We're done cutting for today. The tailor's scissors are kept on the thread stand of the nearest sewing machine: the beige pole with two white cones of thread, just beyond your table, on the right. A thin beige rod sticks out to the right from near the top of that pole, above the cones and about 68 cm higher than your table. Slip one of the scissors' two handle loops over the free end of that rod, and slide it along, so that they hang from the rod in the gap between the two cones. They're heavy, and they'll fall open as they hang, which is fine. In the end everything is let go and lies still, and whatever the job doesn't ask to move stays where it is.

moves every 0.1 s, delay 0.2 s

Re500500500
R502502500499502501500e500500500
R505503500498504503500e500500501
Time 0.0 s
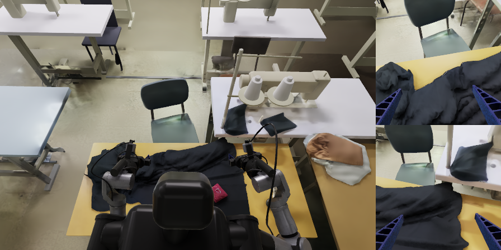C556 R568757382477556579596502527104e598732266 L435764383511561578599500486103e425756277

R507505500497505504500e500500501
R510507501496507506500e500500502
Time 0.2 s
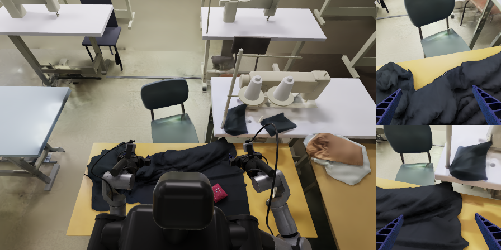C556 R569758382477556579597504525104e598732266 L435764383511561578599500486103e425756277

R512508501495509507500e500500502
R513509500494510508500e500500503
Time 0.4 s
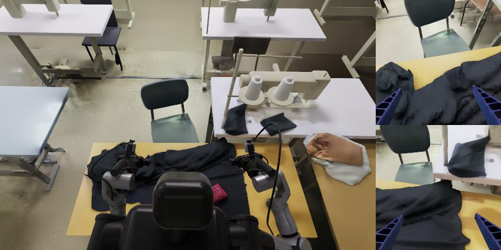C556 R571759382479558579598509520104e598732267 L435764383511561578599500486103e425756277

R515510500494512509500e501499503
R517511500493514510500e501499503
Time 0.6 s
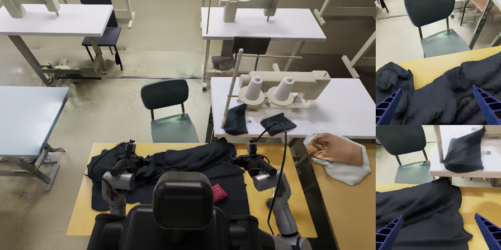C556 R573761382481560578598515512104e598732267 L435764383511561578599500486103e425756277

R519512500493515510500e500499504
R521513500493516511500e500500504
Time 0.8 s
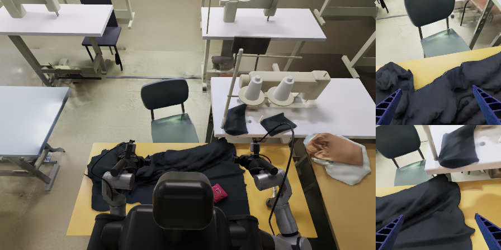C556 R576763382483562577597522504104e598732267 L435764383511561578599500486103e425756277

R522514498492518512500e500499504
R522514497491520513500e501499504
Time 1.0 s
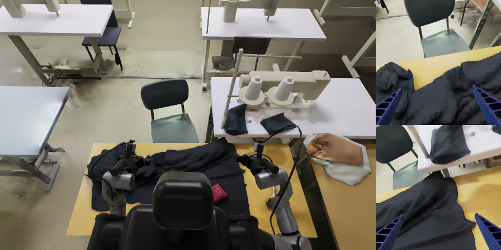C556 R581767382488565575594532488104e598732268 L435764383511561578599500486103e425756277

R523514497492520513500e501499505
R524515497492521513500e500499504
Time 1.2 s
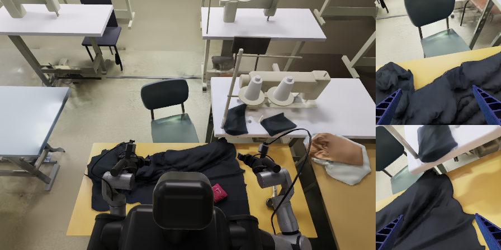C556 R584769381491568573589538476104e598732269 L435764383511561578599500486103e425756277

R525516495491523513500e500499505
R525515494492524514500e501499504
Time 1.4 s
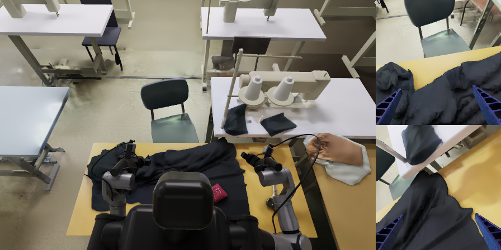C556 R588772380494571570580545461104e598732269 L435764383511561578599500486103e425756277

R524515493492525514500e501499503
R524516492492526514500e501499504
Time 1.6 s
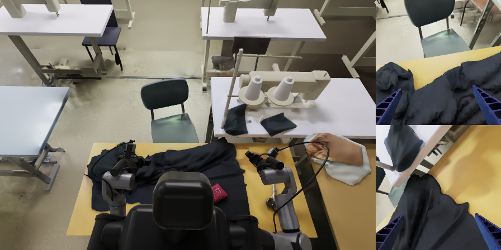C556 R594776378500576565563551441104e598731271 L435764383511561578599500486103e425756277

R524515492493527514500e500499504
R525516489492528514500e500499504
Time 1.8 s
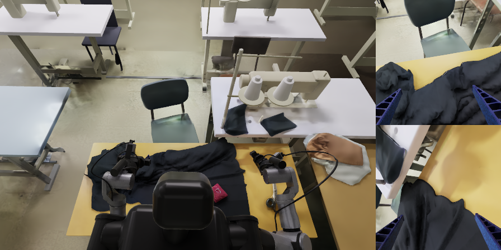C556 R598779377502579561549553430104e598731271 L435764383511561578599500486103e425756277

R524515489492528513500e500499505
R523514489493528513500e501499505
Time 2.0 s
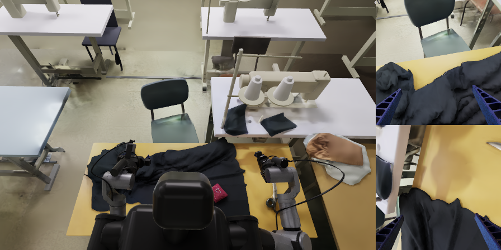C556 R603783374506584555521552418104e599731272 L435764383511561578599500486103e425756277

R522514488493529513500e501499504
R521514486493530512500e501499504
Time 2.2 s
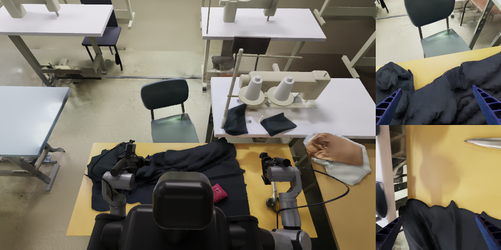C556 R608786371509587549498549413104e599731273 L435764383511561578599500486103e425756277

R520513486494529511500e500499504
R519513485494529511500e500499504
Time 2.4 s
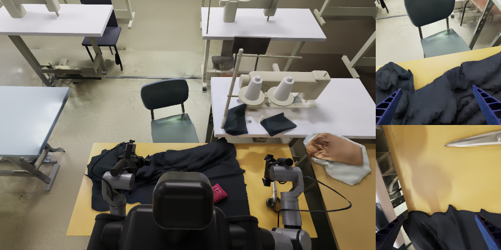C556 R611789369510589544480545413104e599731274 L435764383511561578599500486103e425756277

R518512485494530511500e501499504
R517512485494529510500e501498504
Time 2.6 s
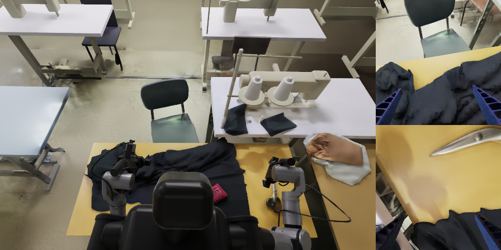C556 R614792366511592537457538418104e599731275 L435764383511561578599500486103e425756277

R516511485494529509500e501499504
R515510484494528508500e500499504
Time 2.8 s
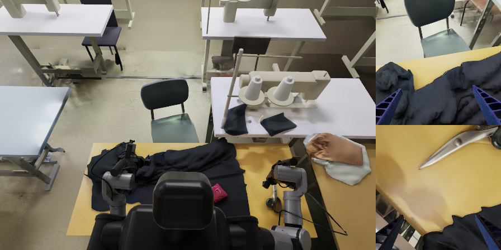C556 R618794362511594531437531429104e599730275 L435764383511561578599500486103e425756277

R514509485495527507500e500499503
R513509485495527507500e500499503
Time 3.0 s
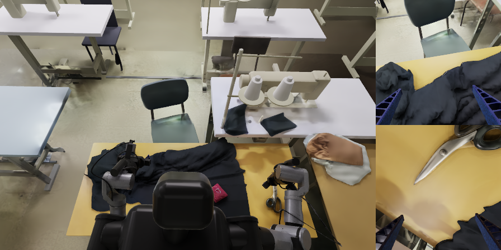C556 R621797358510597523418521447104e599730277 L435764383511561578599500486103e425756277

R511508485495526506500e500499503
R510507486496524505500e501499503
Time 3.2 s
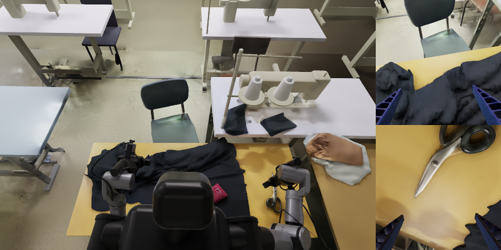C556 R623799356509598519410516459104e599730277 L435764383511561578599500486103e425756277

R509507486496523505500e501499503
R509506486496522505500e501498504
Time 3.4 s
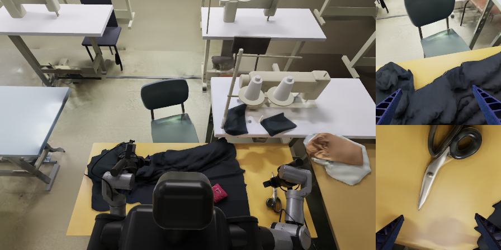C556 R625800353508599514403511477104e599730278 L435764383511561578599500486103e425756277

R507505488496520504500e500499504
R506505489496519504500e500499504
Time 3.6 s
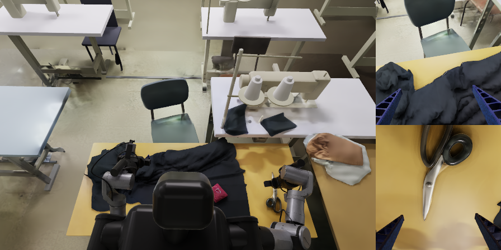C556 R626802350506599510400507493104e599730278 L435764383511561578599500486103e425756277

R505505490496517503500e500499503
R504504490497515502500e500499502
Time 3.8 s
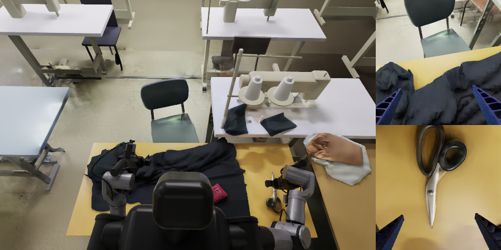C556 R628803347504600506401503511104e599729279 L435764383511561578599500486103e425756277

R504503491498513502500e500499501
R503503492498511502500e500499501
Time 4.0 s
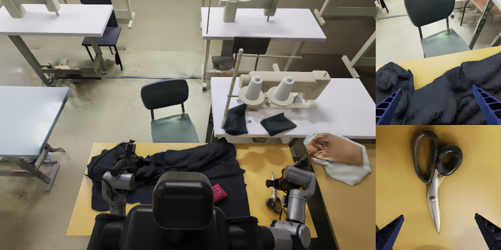C556 R628804346503600504402502520104e599729279 L435764383511561578599500486103e425756277

R502502493498509501500e500499502
R501501495498506501500e500499502
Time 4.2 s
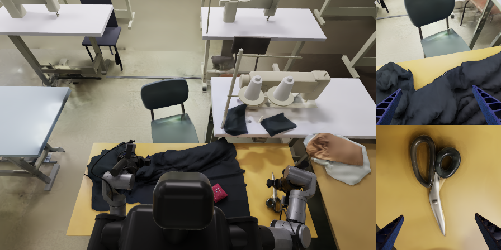C556 R629805344501600502405501531104e599729279 L435764383511561578599500486103e425756277

R501501497499503501500e500499502
Re500499501
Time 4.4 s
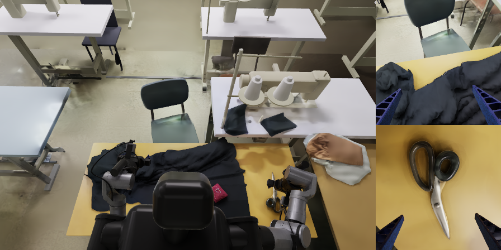C556 R629805343501600501406500534104e599729280 L435764383511561578599500486103e425756277

hold
hold
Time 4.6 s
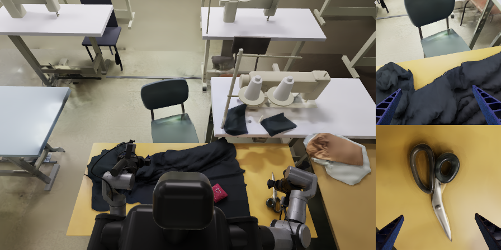C556 R629805342500600500407500536104e599729280 L435764383511561578599500486103e425756277

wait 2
R503509503500500500460
R505517504500499500460
